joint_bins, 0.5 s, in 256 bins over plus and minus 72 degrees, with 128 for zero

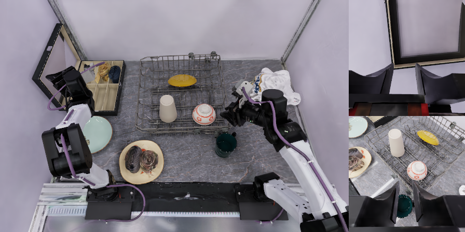R joints 15 50 50 -27 -30 -14, 248 -151 256, 60 70 -39, 75 -66 -1, 28. L joints 15 89 53 27 -33 85, 398 535 264, 66 74 -13, -8 -10 -99, 46. Camera -171 9 950, 50 4 -87, 1 -100 -4

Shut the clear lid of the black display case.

128 128 128 128 128 128 85 128 128 128 128 128 128 134
